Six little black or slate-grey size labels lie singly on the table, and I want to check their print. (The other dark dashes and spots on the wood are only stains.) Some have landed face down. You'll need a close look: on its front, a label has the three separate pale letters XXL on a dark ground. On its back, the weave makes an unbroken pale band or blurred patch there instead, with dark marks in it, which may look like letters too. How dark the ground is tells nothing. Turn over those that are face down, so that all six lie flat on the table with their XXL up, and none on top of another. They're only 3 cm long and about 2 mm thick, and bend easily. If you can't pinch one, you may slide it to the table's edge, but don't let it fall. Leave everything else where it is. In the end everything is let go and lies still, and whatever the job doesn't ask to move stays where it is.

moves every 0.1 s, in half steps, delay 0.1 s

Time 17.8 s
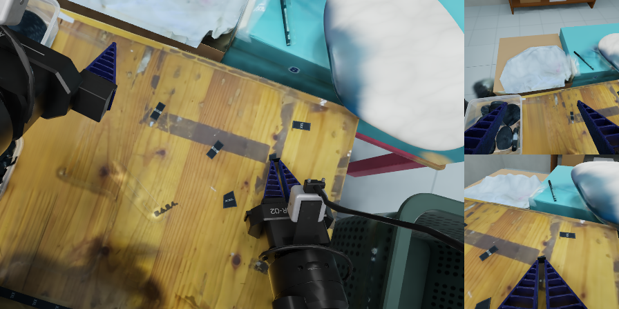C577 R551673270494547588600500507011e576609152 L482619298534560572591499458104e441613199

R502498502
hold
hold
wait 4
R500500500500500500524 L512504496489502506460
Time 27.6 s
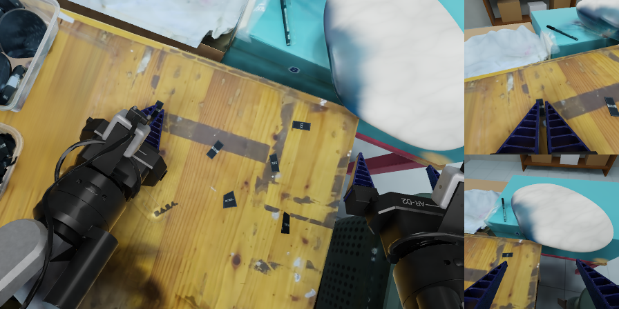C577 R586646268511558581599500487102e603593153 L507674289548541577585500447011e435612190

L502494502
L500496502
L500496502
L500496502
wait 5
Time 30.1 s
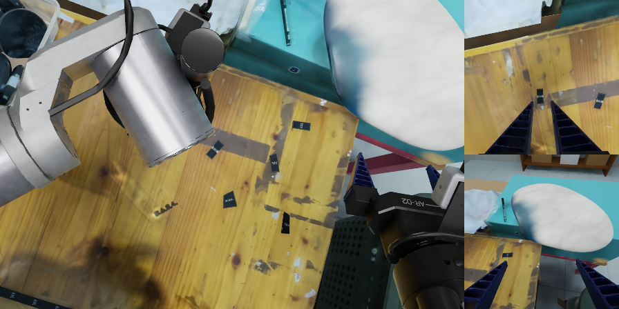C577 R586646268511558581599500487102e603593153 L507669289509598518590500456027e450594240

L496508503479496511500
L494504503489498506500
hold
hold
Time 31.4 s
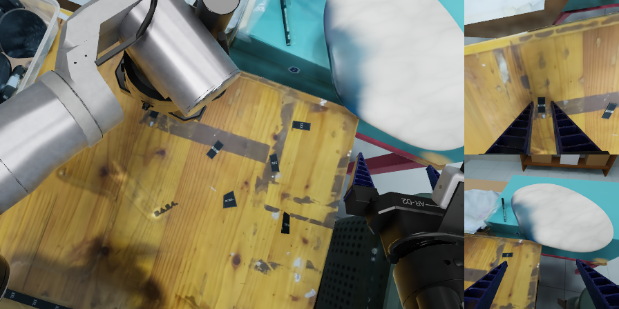C577 R586646268511558581599500487102e603593153 L507676290503600506591500458027e462589244

L500504502
L498502500500502500482e495494507
L498502500500502500482e493494507
L496502501500502502491
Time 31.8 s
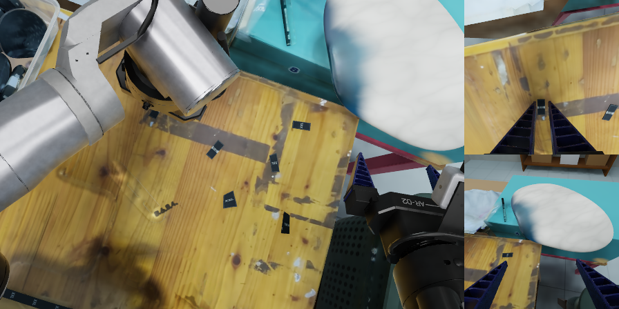C577 R586646268511558581599500487102e603593153 L507676290503600506590500457010e462588244

hold
hold
hold
L500492500513506494500
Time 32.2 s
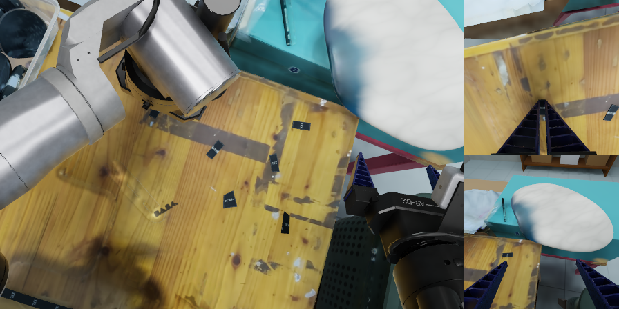C577 R586646268511558581599500487102e603593153 L507676290503600506590500457010e459589243

L502484502526514486500
L504484499532514483500
L508484501534510481500
L508486499533508479500
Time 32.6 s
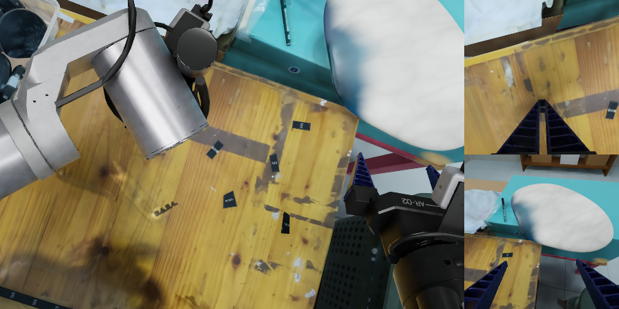C577 R586646268511558581599500487102e603593153 L508673292515595528587501451010e446595238

L508488499533506479500
L508492499533506479500
L508494499531504479500
L506498499531504479500
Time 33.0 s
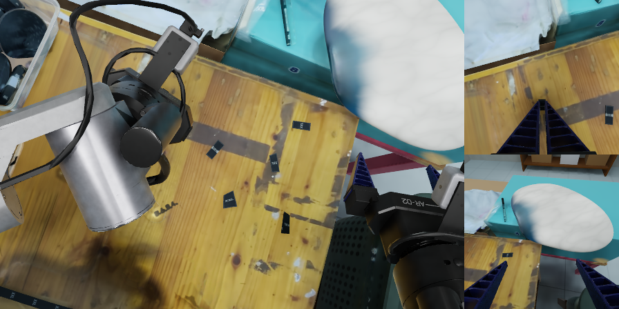C577 R586646268511558581599500487102e603593153 L509671294528583548586500448010e434600230

L508500499531504479500
L504504497530502481500
L506504497531502479500
L502506498531500479500
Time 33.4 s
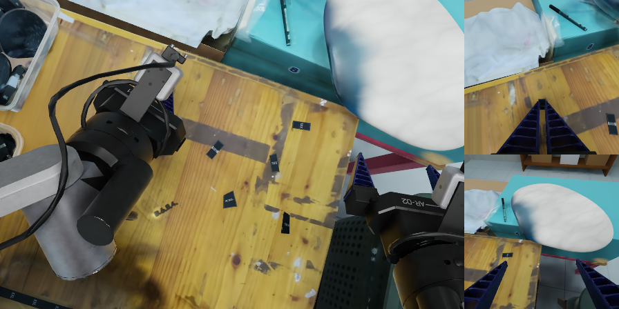C577 R586646268511558581599500487102e603593153 L511669296543560568584501446010e429606215

L495510495529500479500
L495514491514500488500
L488522486
L492510489
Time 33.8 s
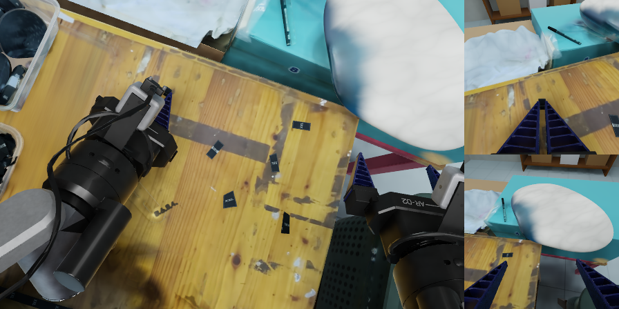C577 R586646268511558581599500487102e603593153 L510671294547547575585500447010e431610203

L494508485
L496506488
L499502490
L499502490
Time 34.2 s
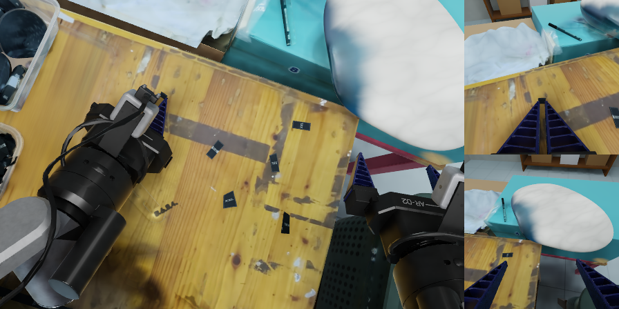C577 R586646268511558581599500487102e603593153 L508672292547547575585500447010e430610200

L496504488
L499502492
L499500492
L499498492
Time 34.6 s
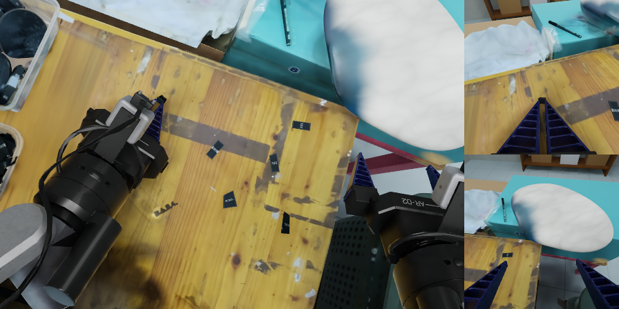C577 R586646268511558581599500487102e603593153 L507673290547547575585500447010e429610198

L499500490
L501500494
hold
L504498499
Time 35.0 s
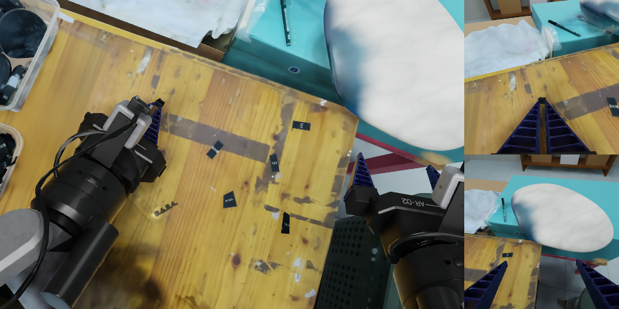C577 R586646268511558581599500487102e603593153 L507673289547547575585500447010e429610197

hold
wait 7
L500500500500500500519
L500500500500500500519
L500500500500500500510
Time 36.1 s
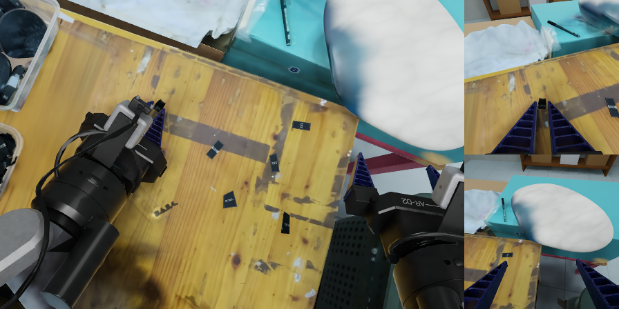C577 R586646268511558581599500487102e603593153 L507673289547547575585500447027e429610197

hold
hold
hold
L509488495487502508500
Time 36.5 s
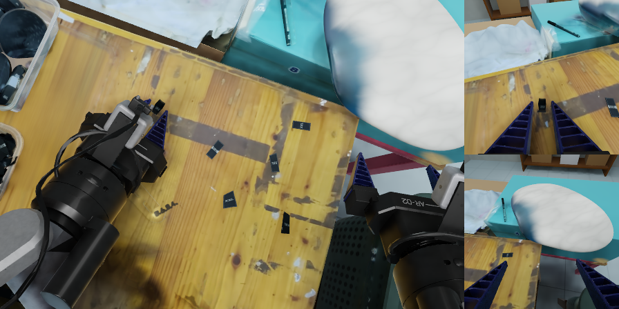C577 R586646268511558581599500487102e603593153 L507673289547547575585500447028e428609200

L516476487474504516500
L534464487477508520500
L540470482475508520500
L541478480472508518500
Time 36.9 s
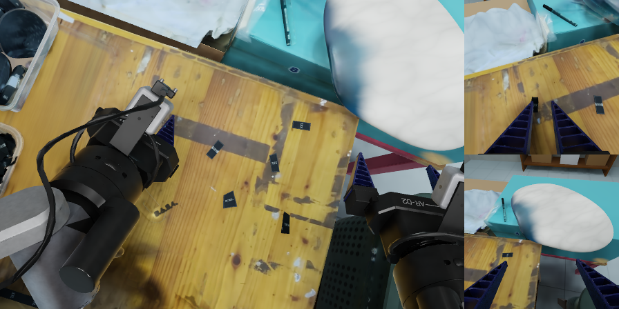C577 R586646268511558581599500487102e603593153 L511670285541568561583500445028e427605214

L540478484474508518500
L539484480475506520500
L541488480475506520500
L539496480475506520500
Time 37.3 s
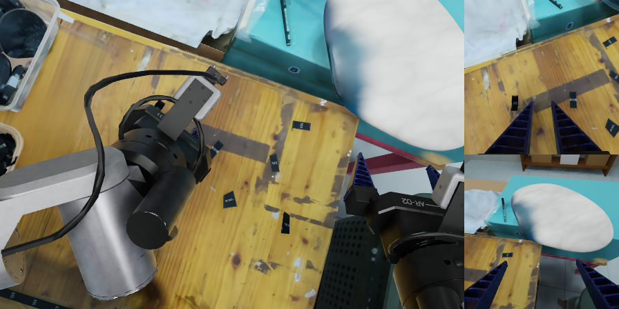C577 R586646268511558581599500487102e603593153 L519667280533584544581499441028e437602227

L534500485477504520500
L521500493486502512500
L516504496488502512500
L513510490484502515500
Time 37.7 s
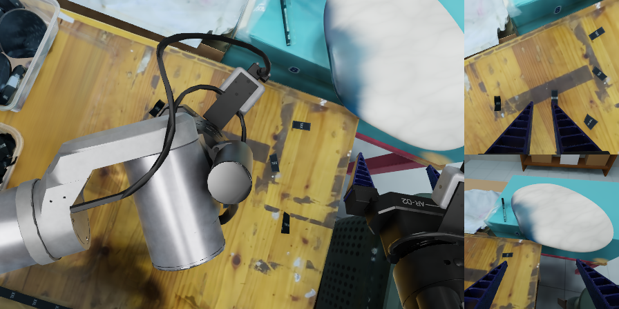C577 R586646268511558581599500487102e603593153 L524667277524592531579500439028e449599234

L519504493486502512500
L508504497489500510500
L506506497491500507500
L506508497491502507500
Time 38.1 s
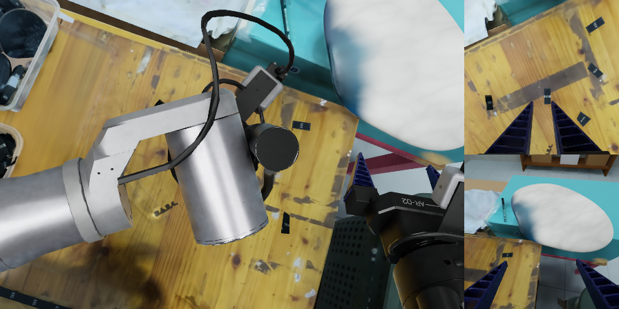C577 R586646268511558581599500487102e603593153 L527668275518596522578500438028e457596237

L506508497491502509500
L506508497491502509500e529474520
L505510495489502508500e528472522
L502508502493500507500
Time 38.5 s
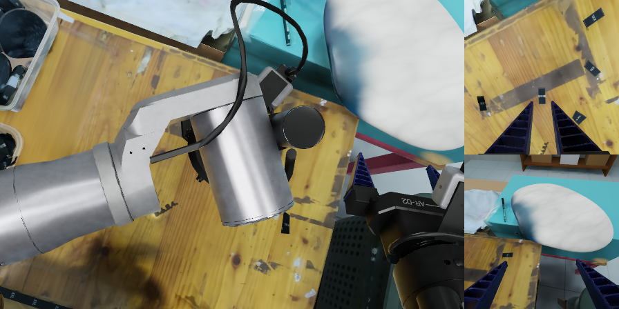C577 R586646268511558581599500487102e603593153 L529670274513598515577500436028e463593239

L500504500
hold
hold
hold
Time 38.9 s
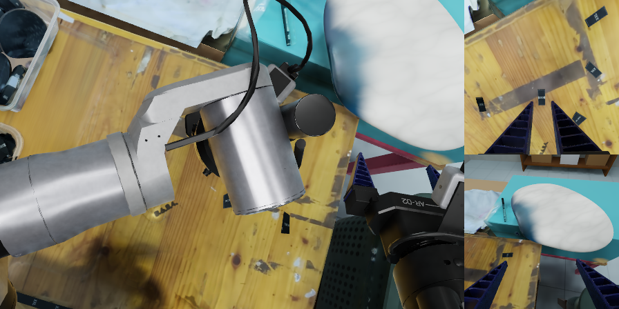C577 R586646268511558581599500487102e603593153 L529670274511598514577500437028e465591240

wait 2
L500514502
L503526506
L503526506500498500500
L503522506
L503516504
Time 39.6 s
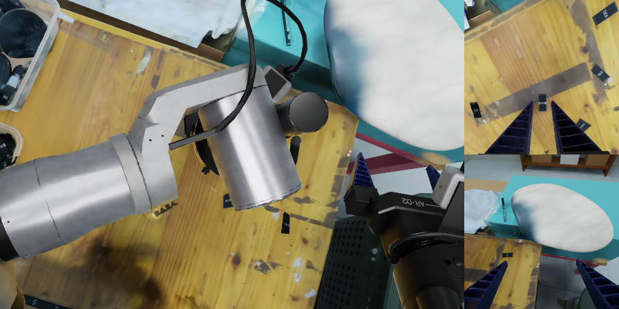C577 R586646268511558581599500487102e603593153 L530675275511598513578500437028e467591240

L502510502e503488510
L500506502e502486514
L499506504
L498506502500498502482
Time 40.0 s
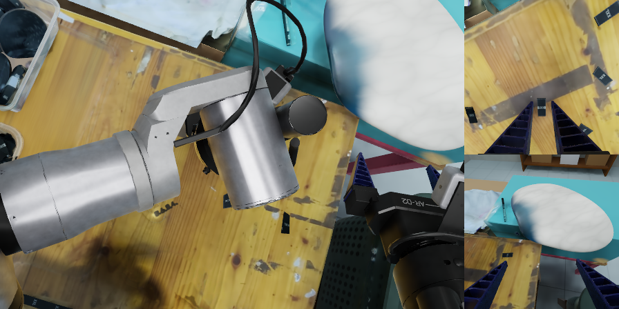C577 R586646268511558581599500487102e603593153 L530676275512598514578499437028e467590241

L496504501500498502482
L495504497500500500490
L495504497
L496504499
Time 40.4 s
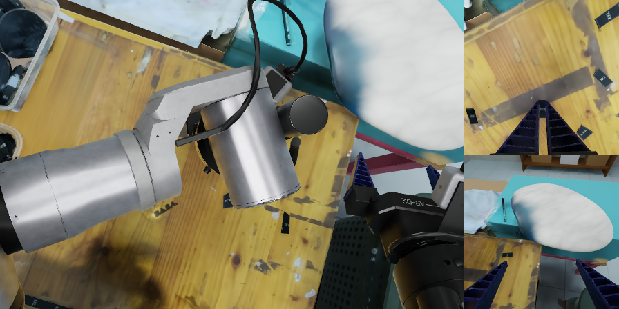C577 R586646268511558581599500487102e603593153 L530676276512598514578500437011e467590241

L496504499
L498496500513500492500
L498484502524500482500
L508480497527502476500
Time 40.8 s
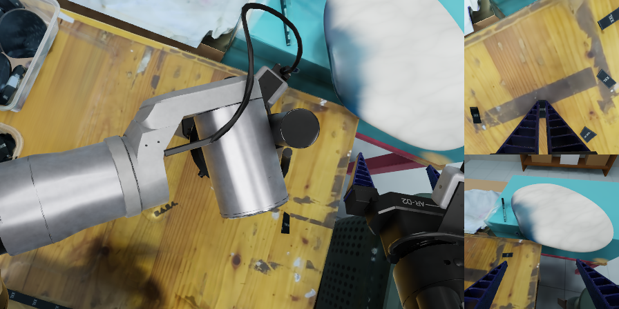C577 R586646268511558581599500487102e603593153 L529676277515597521579501438011e463592240

L512480498528502474500
L510486497529502475500
L510488499529502475500
L512490498527502476500
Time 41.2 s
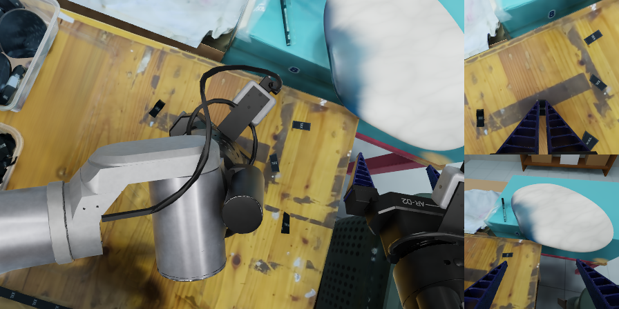C577 R586646268511558581599500487102e603593153 L531672278533584543579501438011e447598235

L508492501527500476500
L508494501527500476500
L506498499527502478500
L506500499527500478500
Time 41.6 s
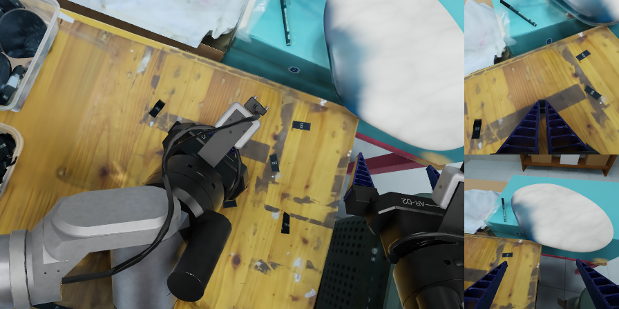C577 R586646268511558581599500487102e603593153 L533669280547565560578501438011e440604225

L504504499527500478500
L502506500527500478500
L498508500527498478500
L493514493514498488500
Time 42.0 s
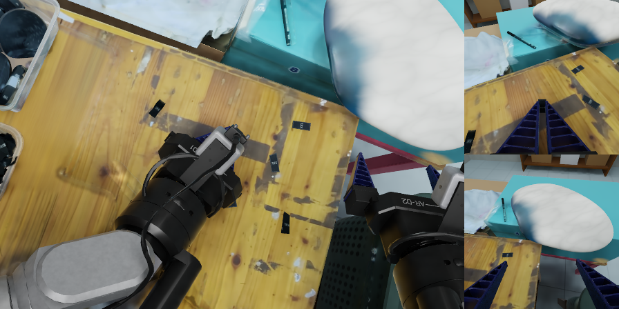C577 R586646268511558581599500487102e603593153 L535668281556541572578500438011e438609213

L486522488
L489510492
L488508488
L493502493e491498505
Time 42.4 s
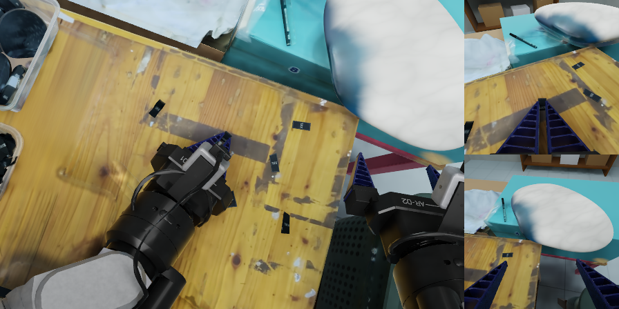C577 R586646268511558581599500487102e603593153 L532672278556541572579501439011e438611208

L495500493e491496507
L499498492
L497498490
L497500492
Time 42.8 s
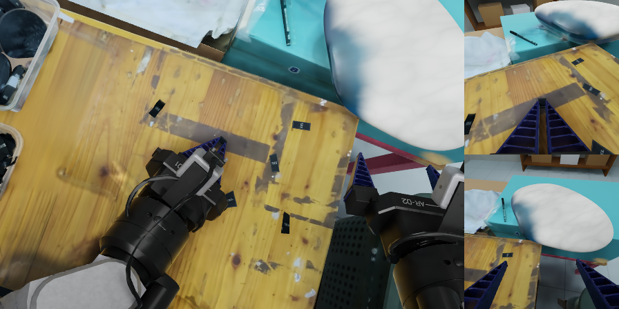C577 R586646268511558581599500487102e603593153 L531673276556541572579500438011e436610207

L495500495
L495500493
L495500491
L497498494
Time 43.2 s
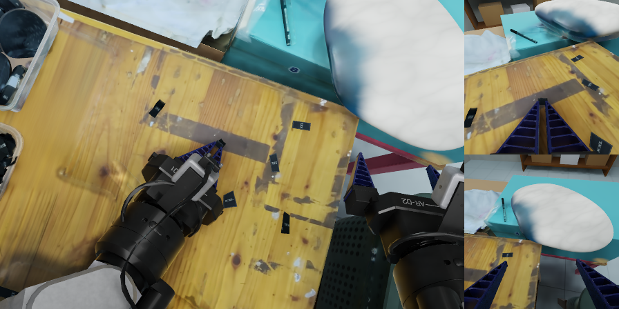C577 R586646268511558581599500487102e603593153 L530673275556541572579500438011e435610206

hold
hold
hold
hold
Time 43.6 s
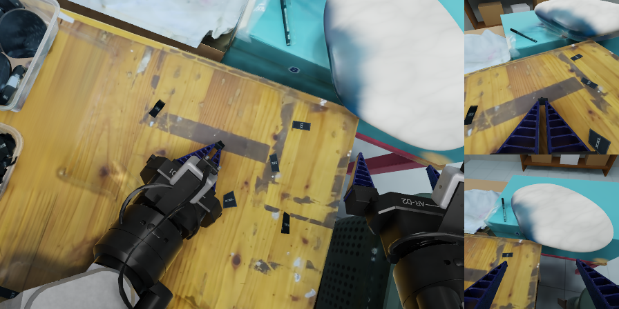C577 R586646268511558581599500487102e603593153 L529673275556540572579500438011e435610206

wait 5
L500500500500500500525
L500500500500500500525
L500500500500500500514
hold
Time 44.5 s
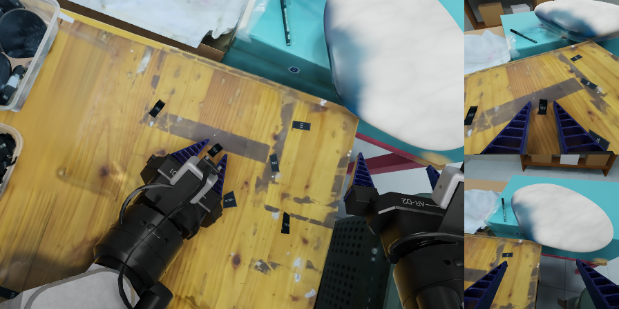C577 R586646268511558581599500487102e603593153 L529673275556540572579500438035e435610206

hold
hold
hold
L487470508496498503500
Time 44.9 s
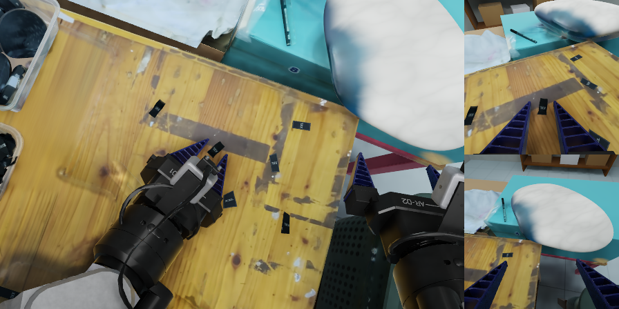C577 R586646268511558581599500487102e603593153 L529673275556540572579500438035e433610207

L472442514494494503500
L467420521496494501500
L465418521496494501500
L457416527496494503540
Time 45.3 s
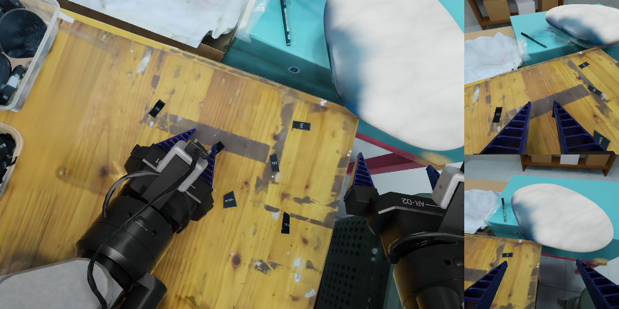C577 R586646268511558581599500487102e603593153 L521660278551546573582500443035e425606211

L453416525496494503540
L450414530496494503540
L448416530496494501535
L444416533496494501523e453458523
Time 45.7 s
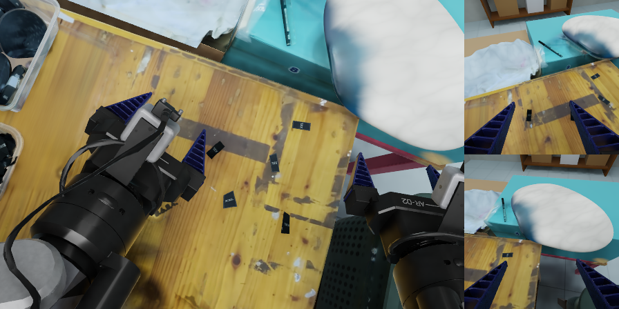C577 R586646268511558581599500487102e603593153 L511646283546550573584500446088e416599217

L442420531496494503509
L442426531496494503500
L444430531496494503500
L446436532496494503500
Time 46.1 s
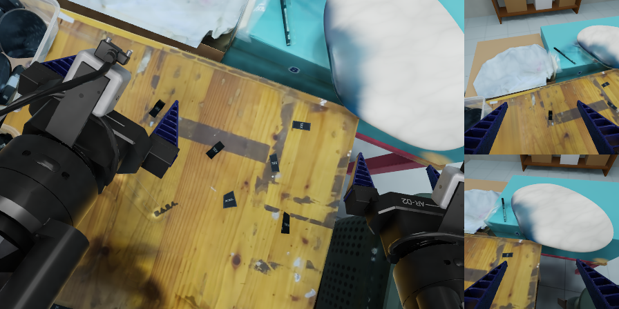C577 R586646268511558581599500487102e603593153 L498632289542554573587500451103e406589222

L448442530496494503500
L452454527496494503500
L457462525496494503500
L470476519496494501500
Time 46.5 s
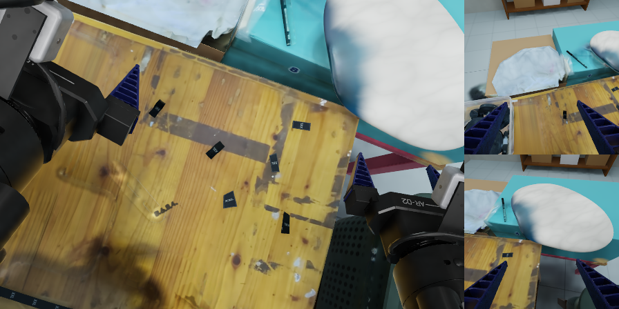C577 R586646268511558581599500487102e603593153 L485621295536558573590500455103e399577226

L486488512
L491496505e499502496
L491500505498498502500e499502496
L491500505
